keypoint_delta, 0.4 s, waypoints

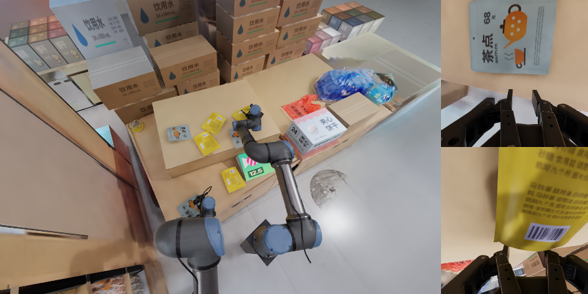R 322 1170 1081, 25 72 65, -74 -29 60, 46. L -121 1301 229, -18 98 -2, 77 15 63, 32. Camera 1376, 0 86 51, 100 0 0

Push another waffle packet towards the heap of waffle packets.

R414496473496497503503500497 L500500500497499497503501503
